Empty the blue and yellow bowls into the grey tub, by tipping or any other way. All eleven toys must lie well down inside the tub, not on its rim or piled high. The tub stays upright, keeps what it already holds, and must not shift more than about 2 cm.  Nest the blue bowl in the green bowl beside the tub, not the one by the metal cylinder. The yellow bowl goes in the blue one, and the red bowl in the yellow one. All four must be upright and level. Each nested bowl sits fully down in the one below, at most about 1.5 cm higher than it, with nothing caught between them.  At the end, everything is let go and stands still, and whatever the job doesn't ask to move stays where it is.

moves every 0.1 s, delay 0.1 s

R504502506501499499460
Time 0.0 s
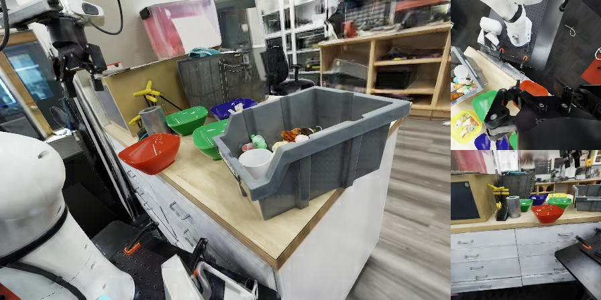C528 R404514384495596474403501523088e397443284

R508503512501497498460
R519507527502493496460
R529510541503490493460
R540514558504486491462
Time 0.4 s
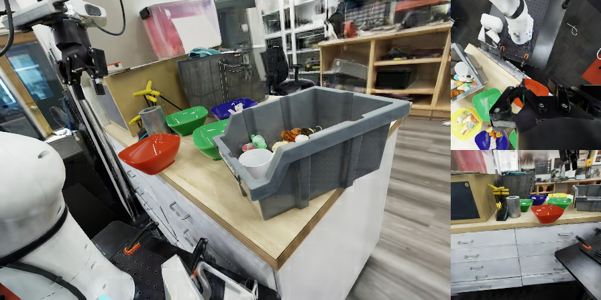C528 R406516387497597475402502520060e398443286

R547516570505484489472
R550518576505482489482
R551520578505482489492
R551524578505483490500
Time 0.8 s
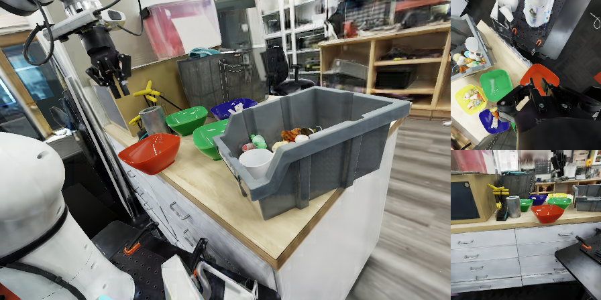C528 R421522408513598483401513504027e402440300

R550526577505484491500
R549529576505484491500
R549531576505485492500
R549533575505485492500
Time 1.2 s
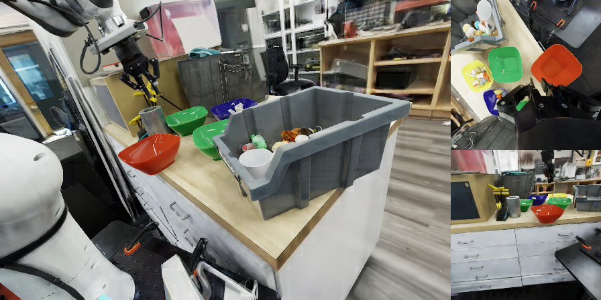C528 R435531428524597492403523491027e408440317

R549534575506485493500
R549538574506486493500
R548540573505487494500
R547545571505488494500
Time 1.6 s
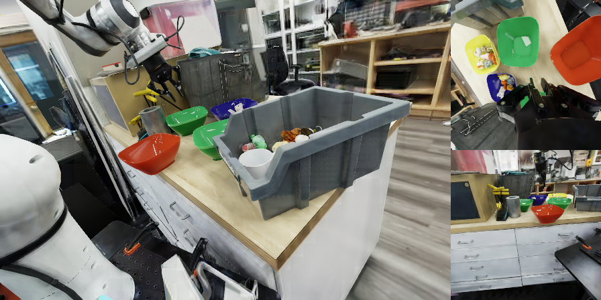C528 R446541446530595501407530481027e413443331

R546548571505489495500
R542546565504491496500
R539543560503492496500
R531532549503493497500
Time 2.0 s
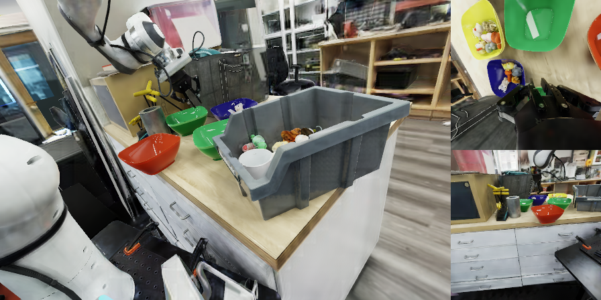C528 R458555463534594508410535474027e421451347

R524522539503494497500
R516510527502496498500
R510502517501497498500
R507497511501498498500
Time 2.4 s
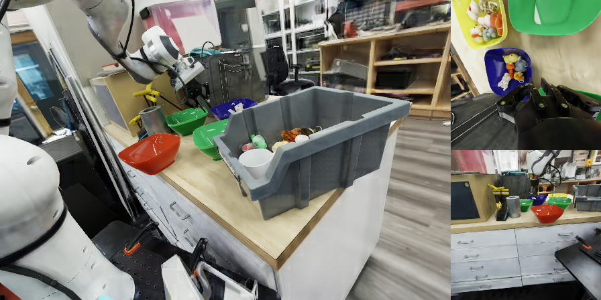C528 R464564472535593511411536471027e425458356

R506495507501498498500
R505496506
R505497505
R504498504
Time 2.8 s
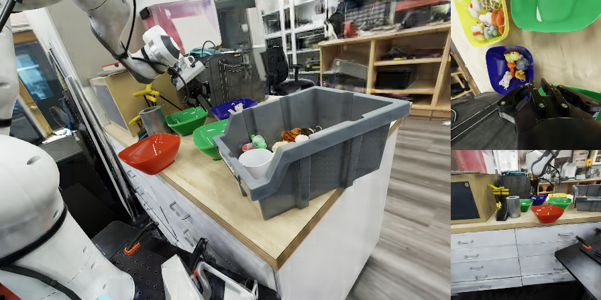C528 R465563473535593512412537471027e425458356

R503500503
R502501502
hold
hold
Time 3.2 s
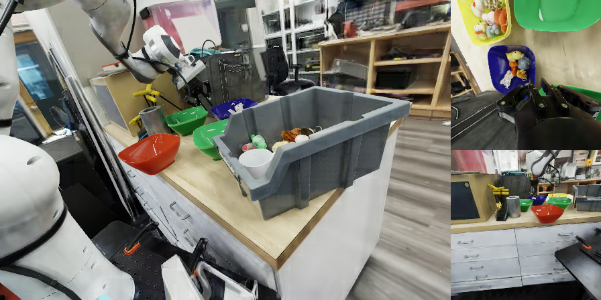C528 R466563474536592512413538470027e425458357

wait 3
R501503500
R503507500
R506516502
R509525503
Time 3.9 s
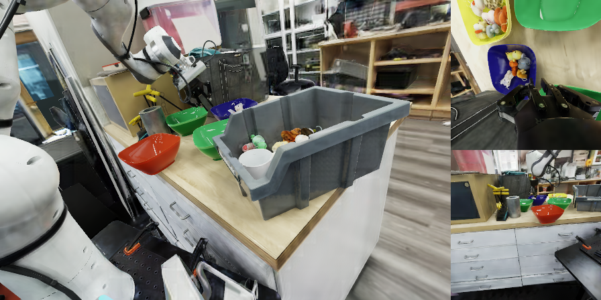C528 R466563475536592513413538470027e426459358

R510529505
R510530506
R508522505
R505514505
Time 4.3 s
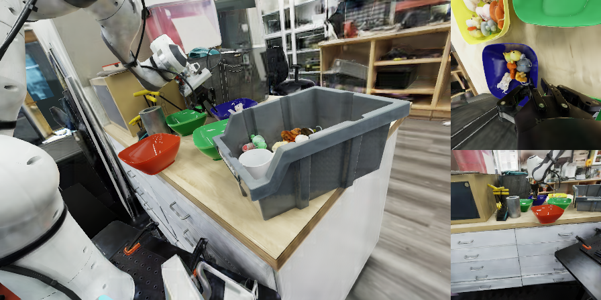C528 R469571475536592512413538469027e427462360

R503506503
R501501502
hold
hold
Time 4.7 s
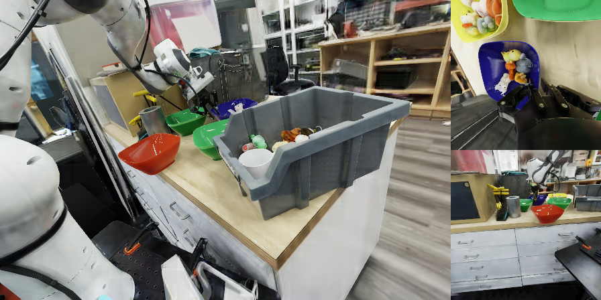C528 R470574476536592513413538469027e428464362

R500500500500501500474
R500500500500501500474
R500501500500501500478
R500501500500501500488
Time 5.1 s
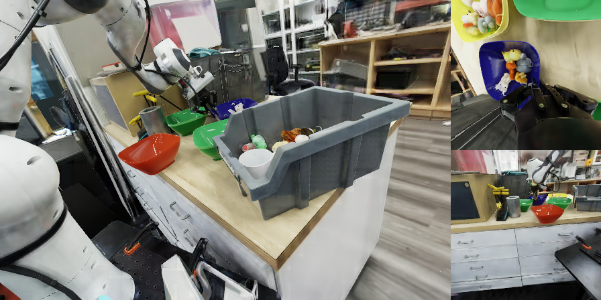C528 R470574476536592513413538469008e428464362

hold
hold
R500496498
R500492497
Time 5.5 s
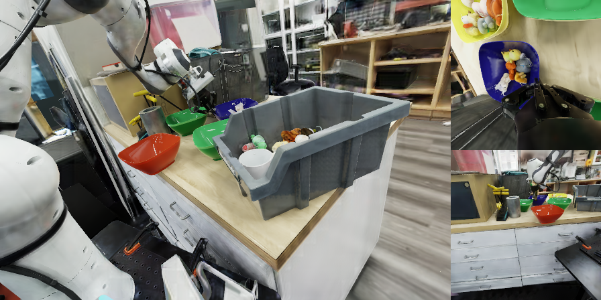C528 R470574476536592513413538469003e428464362

R500478490
R501464484
R501443474
R500427463
R498423456
R495426452497499502498
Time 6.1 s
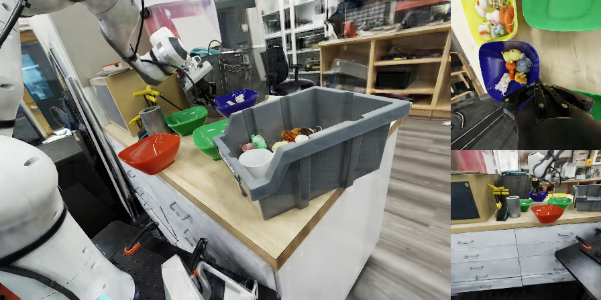C528 R473561474538591514413540471003e427459357

R493443457497499502498
R492460463497498503498
R491479472497498503498
R491491479497498503498
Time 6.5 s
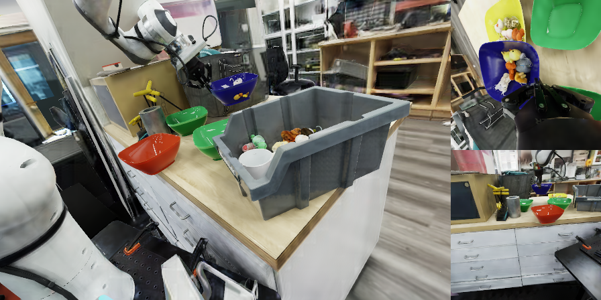C528 R473544467539591514413541472003e424451346

R492497484498498503498
R492498486498498503498
R493497488498498503498
R493495489498498503498
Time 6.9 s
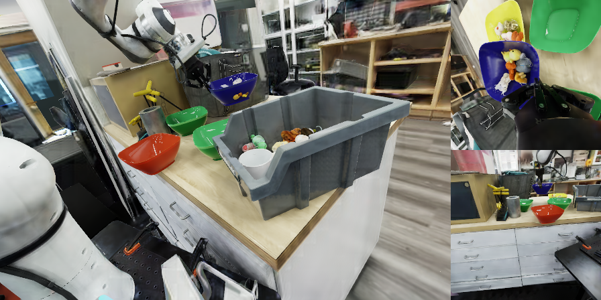C528 R473544465538592513413540471003e423450345

R495494490
R496494492
R498497494
R499499497
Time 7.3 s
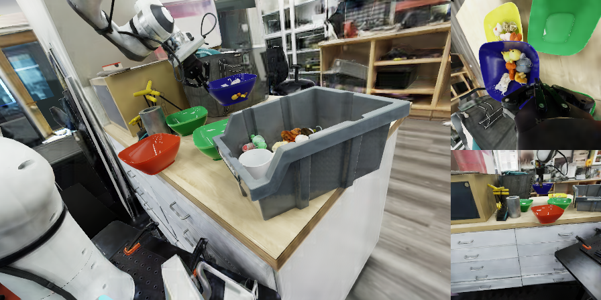C528 R471543462536592512413538470003e422449343

hold
R500502501
R501502502
R501501503
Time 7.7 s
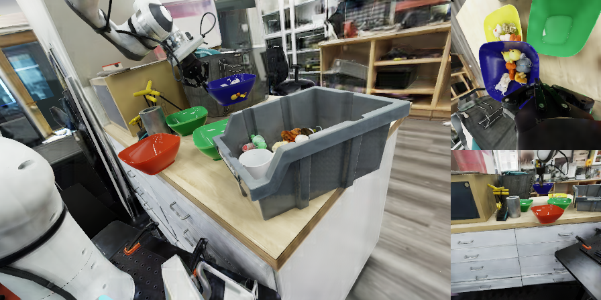C528 R471542461536593512413538469003e422448342

R501501503
R501501503
R501501503
R501501503
R501501503
R502498500501504501498
R503494497501508502498
R508484490502518504498
R512475483503526506498
R519464475504535508498
R525456469504541509498
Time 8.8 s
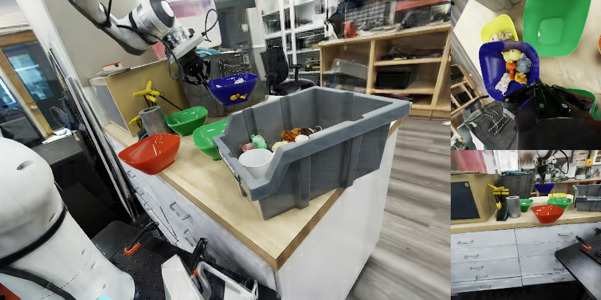C528 R474538458532595506406532489003e423448341

R531451464505545510498
R535450463505547511498
R539452462505548511498
R542453461504548511498
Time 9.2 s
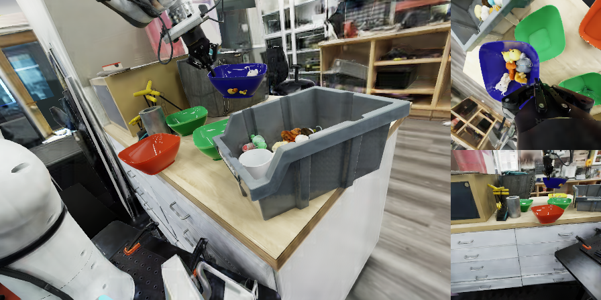C528 R484524447521598498408521533003e424447338

R547455460504548511498
R549456459505548512498
R552460457509544514498
R555464455513541515498
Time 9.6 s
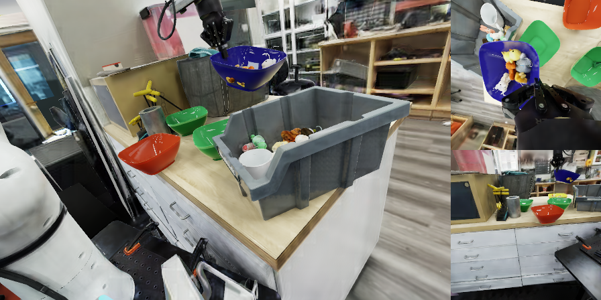C528 R496513435509600497427509568003e427446335

R555471450521535517498
R554475444526531518498
R549481437532525518498
R545488433537520517498
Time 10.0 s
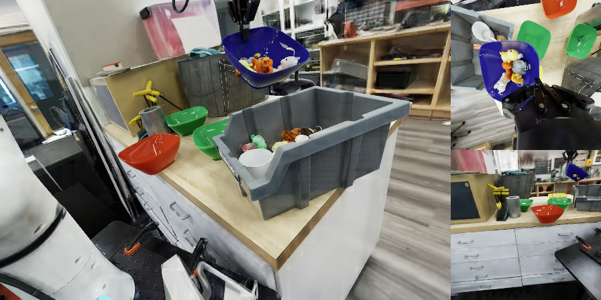C528 R514503421491598518455481587003e431445328

R536498428540514516498
R529506425542510515498
R523513424543507514498
R518517424544505514498
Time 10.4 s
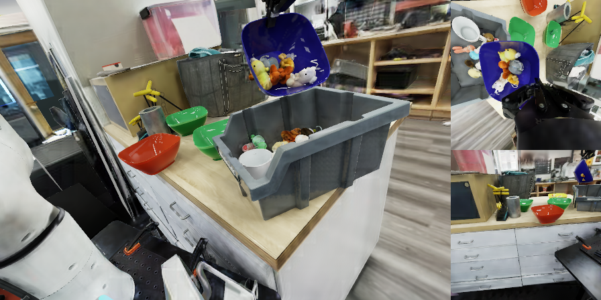C528 R529501396478576562475435571003e431443316

R515519426544503514498
R516519429544503514498
R519521438540502513498
R520523446537501513498
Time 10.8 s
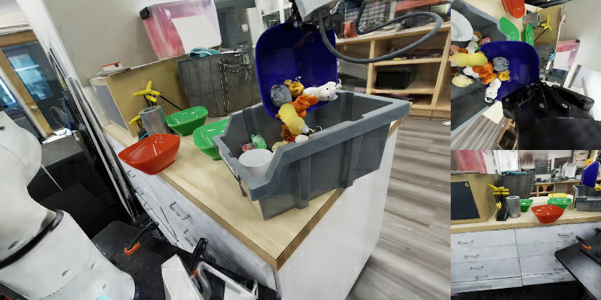C528 R532504376472541587486409539003e436444311

R517522461527500510498
R514520474520500508498
R510513487510499505498
R506505496504499504498
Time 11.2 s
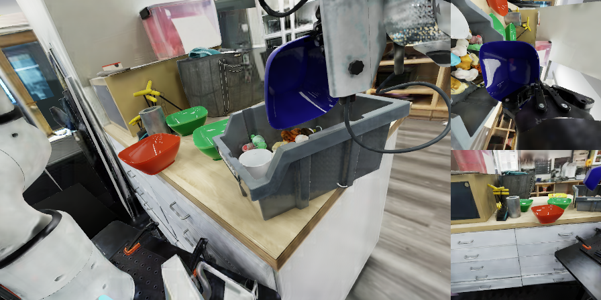C528 R536510362472511595494401510003e450451310

R503500500500499503498
R502498500
R501499499499500503498
R500501499499500504498
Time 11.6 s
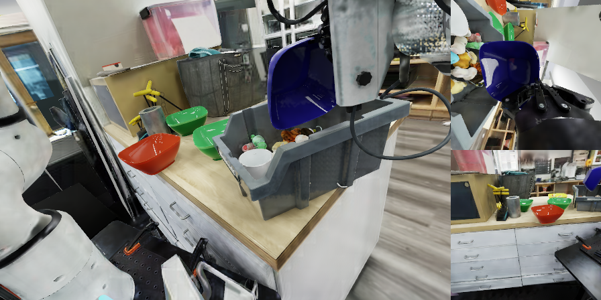C528 R537510362471508595494400507003e453453310

R500502499499500504498
R500502499499500503498
R500502499
R500502499
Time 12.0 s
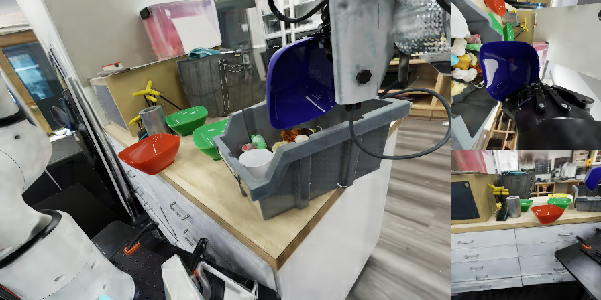C528 R537510362470508595497400507003e453453310

hold
hold
hold
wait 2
R498497507497500499498
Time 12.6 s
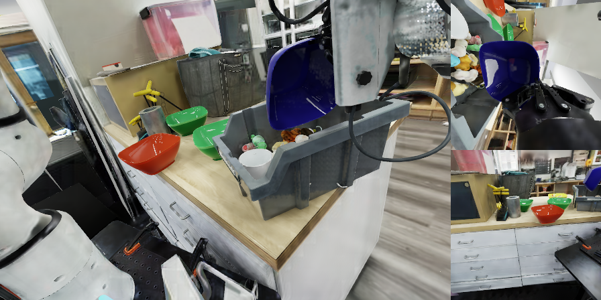C528 R537510362470508595497400508003e453453311

R496493513493500498498
R489486530484500495498
R483480544475501491498
R474473560465500487498
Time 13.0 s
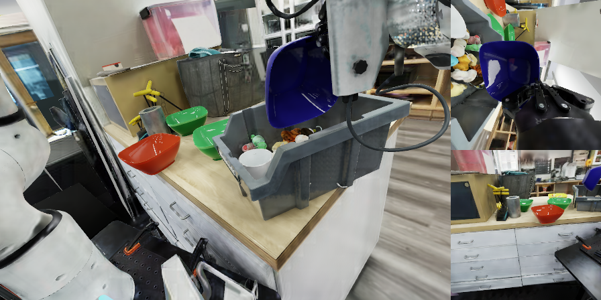C528 R537509368469518594495402517003e448450312

R466466569460500485498
R460467573458498482498
R458471572458497481498
R459481568459494479498
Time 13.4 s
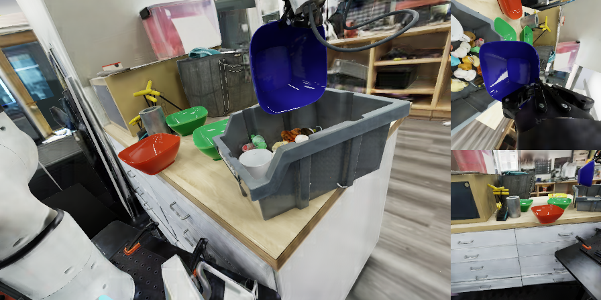C528 R528500389470553579484415550003e434444313

R463488566459491478498
R463498562461487476498
R464504561463484475498
R461511558467480474498
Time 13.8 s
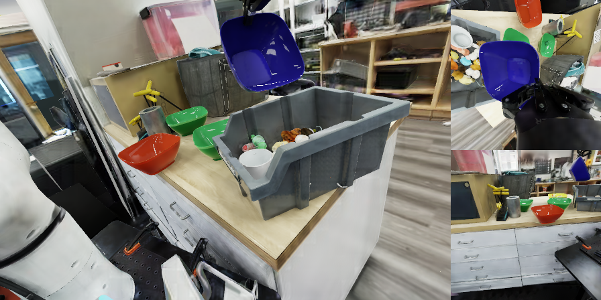C528 R509496412476588542459452578003e425442318

R458516556470477474498
R457523545473473474498
R457527535476470475498
R461534517482466476498
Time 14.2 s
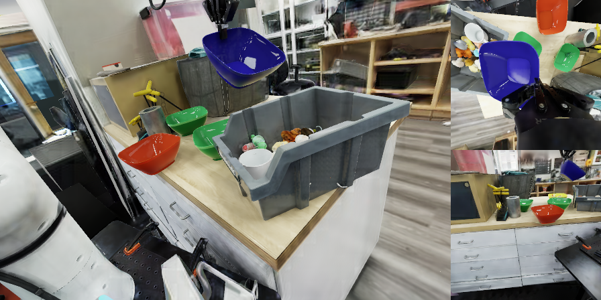C528 R492503429492599510432487572003e424443326

R465538503486462477498
R471545489491458477498
R474550479494455477498
R475552470496453478498
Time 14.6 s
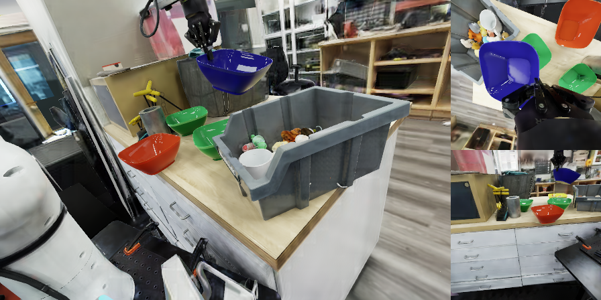C528 R482515432508600497413508549003e420443327

R474552465497451478498
R478547465497454479498
R481542467498457481498
R486529473499465484498
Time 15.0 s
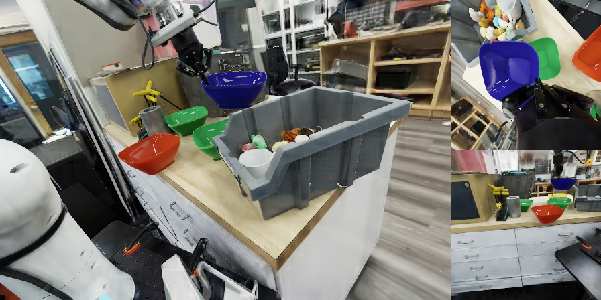C528 R476532426525597499404525510003e414440319

R490519480500472487498
R494506487501480491498
R496498493501486493498
R498493497501489494498
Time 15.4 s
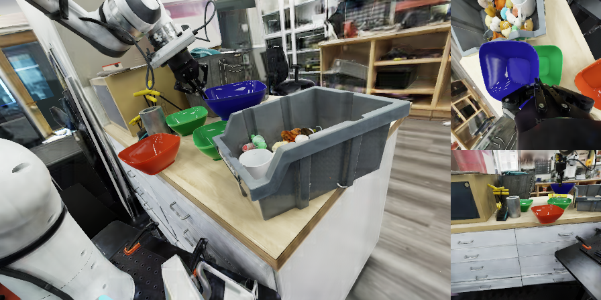C528 R473540420533594503406533490003e410439313

R499492500501491495498
R499492501501491495498
R499493501502492495498
R499494500501494496498
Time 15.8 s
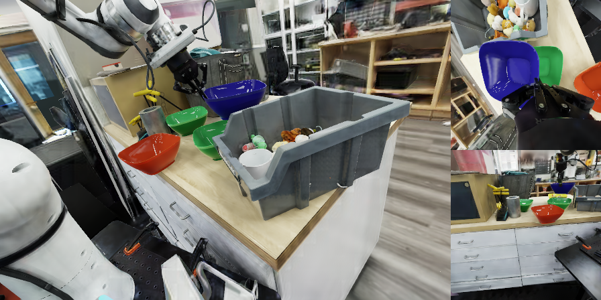C528 R473540420534594505407535486003e409439312

R499496498501496497498
R500498498
hold
R502500500
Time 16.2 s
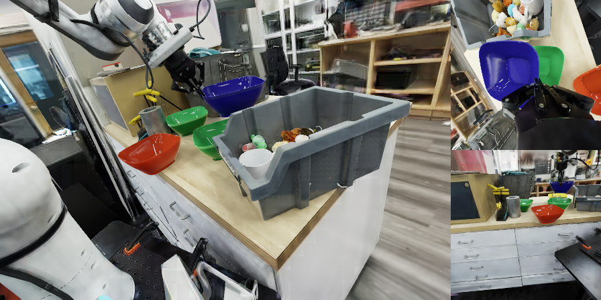C528 R472538419537593508409538482003e408439309

R503501501
R502501501
R501501502
R501501502
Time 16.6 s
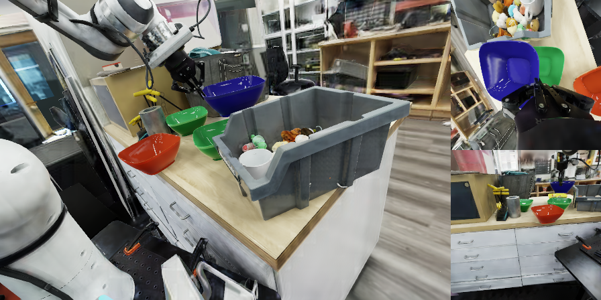C528 R472538419537592508409538482003e408439309

R500501502
R500501502
R500501502
R494505501
R488508500
R474519497
R463529494
R458542492
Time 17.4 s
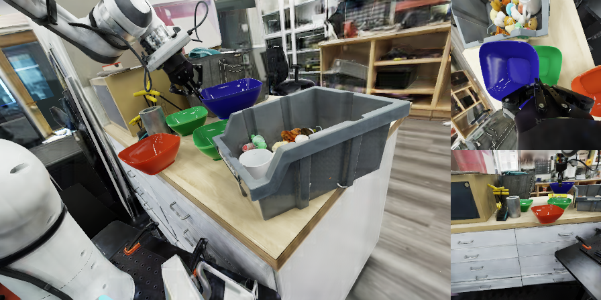C528 R469541419537593507409538481003e407439310

R458551491
R469555492
R480556494
R490548496
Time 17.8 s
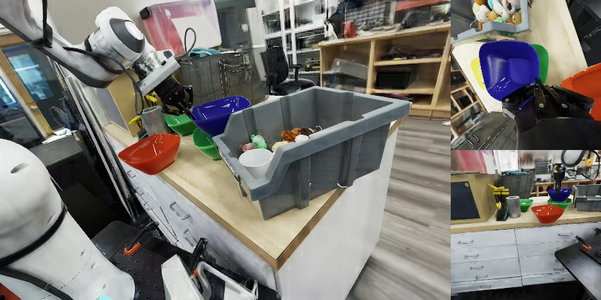C528 R458555417537592508410538481003e407439312

R496540499
R500526500
R501516501
R501507500
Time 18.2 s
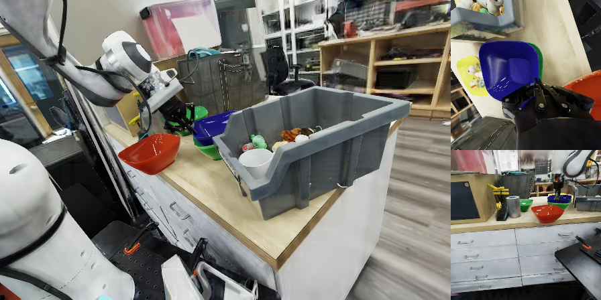C528 R456568417537593507409537480003e410440318

hold
hold
hold
R500498500501502500530
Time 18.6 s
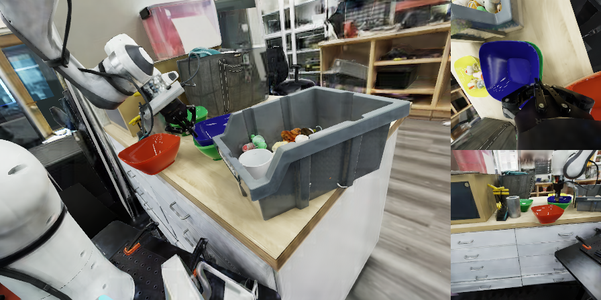C528 R456568417537593507409537481003e411440319

R500498500501502500530
R500498500500501500527
R499500499500501500517
R497497498500500501508
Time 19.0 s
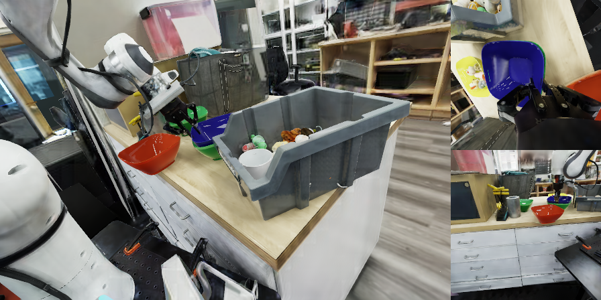C528 R456568417537593508409538483033e411440319

R495494497
R490486495
R485479494
R489471494498499501500
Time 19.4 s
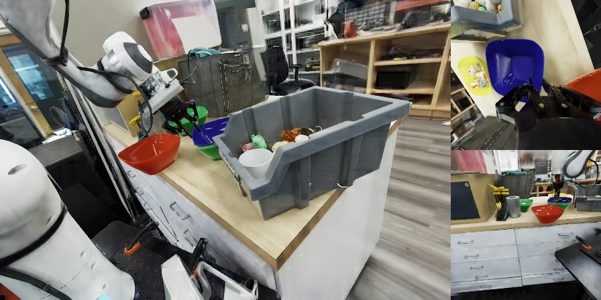C528 R456566418537592509409538483033e410440318

R494466494498497501500
R517469499497493501500
R537473506497490501500
R561484513497487501488
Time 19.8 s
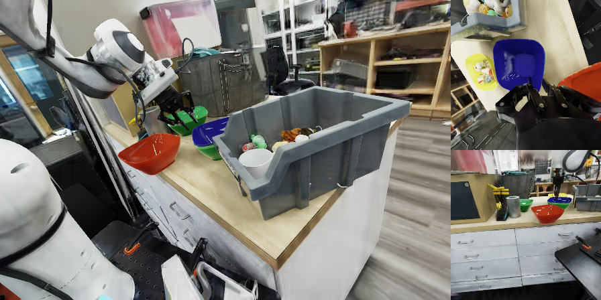C528 R457557419538592511410539480033e408439313

R578495520497485502488
R587508526497485503491
R590520532498485503500
R583528533498486503500
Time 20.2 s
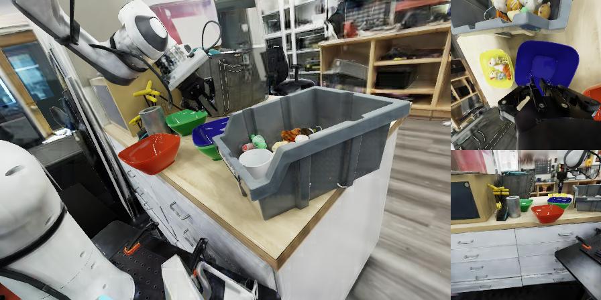C528 R479553422538591515414540469021e413440317

R575532534498488502500
R556529529499490502500
R541524525499493502500
R523516518499495502500
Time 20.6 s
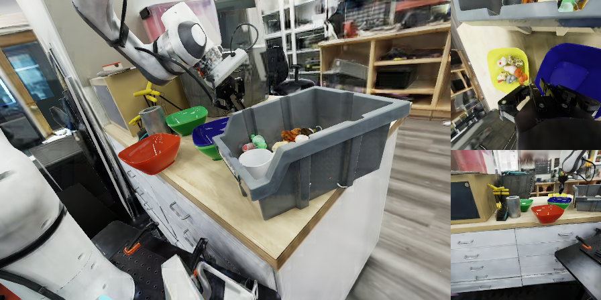C528 R500560428536592517417539460021e425444329

R512508513500497502500
R505504509500497502500
R502502506
R501502504
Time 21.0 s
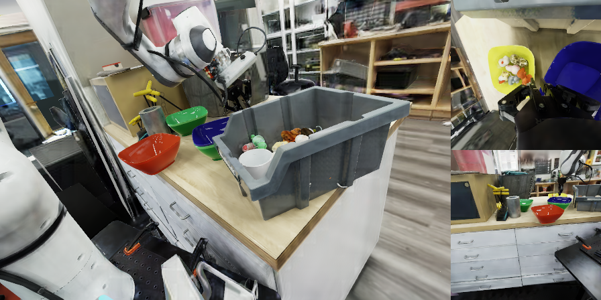C528 R504562430535592517418539458021e428446334

R501503503
R501503503
R501503503
R501502502
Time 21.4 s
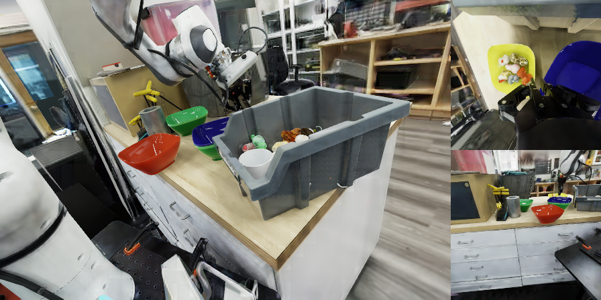C528 R504563431533593518418538456021e429446334

hold
hold
hold
hold
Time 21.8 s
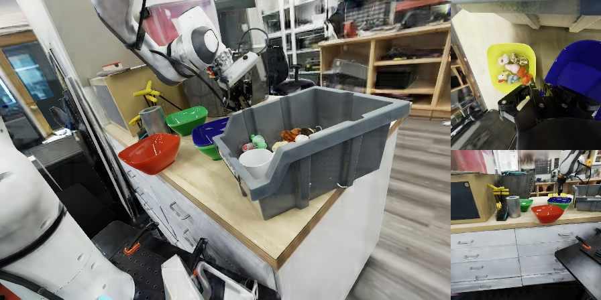C528 R505563432533593518418538456021e429447335

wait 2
R500504500
R502508501
R507518503
R511526505500501499500
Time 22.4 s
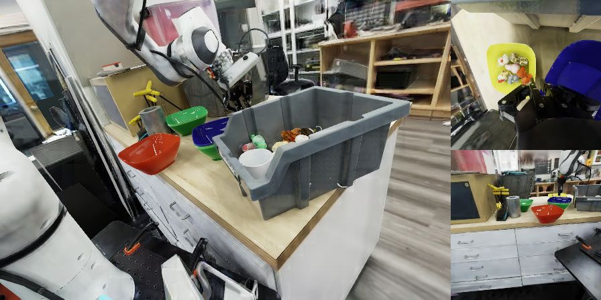C528 R505564432533593518418537456021e430448336

R515530507
R516530509
R514523509
R511516508
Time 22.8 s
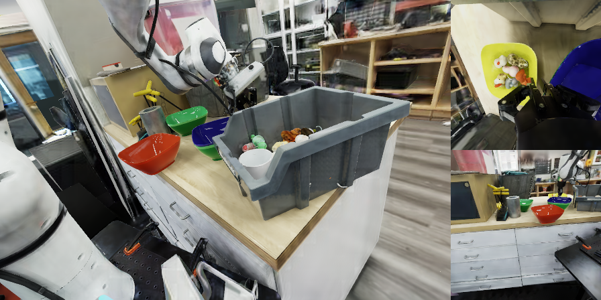C528 R508572433532593518418537456021e433450340

R508507506
R505502504
R503501502
R502502500
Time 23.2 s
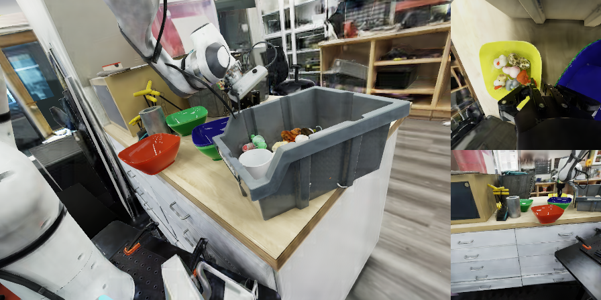C528 R510574434532593518418537456021e435452342

R502503500500501499480
R502503500500501499480
R502503500501501499483
R502501501501501500493
